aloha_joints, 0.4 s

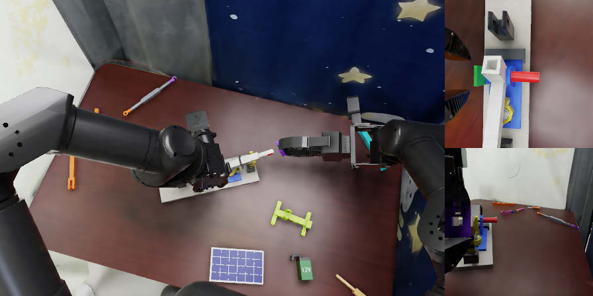R joints -102 -25 137 -55 -136 53 61, 500 -56 132, -13 93 -33, 16 -31 -94, 44. L joints -131 30 -137 -124 -157 -11 52, 365 105 94, 0 0 -100, 47 -88 0, 38. Camera 148 14 969, 35 9 -93, 26 -97 0
[-2.285, 0.525, -2.399, -2.171, -2.734, -0.188, 0.906, 0.40, -1.779, -0.433, 2.384, -0.960, -2.374, 0.927, 1.073, 0.46]

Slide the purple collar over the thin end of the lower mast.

[-2.285, 0.525, -2.399, -2.171, -2.734, -0.188, 0.906, 0.40, -1.786, -0.482, 2.365, -1.063, -2.426, 0.856, 0.975, 0.00]
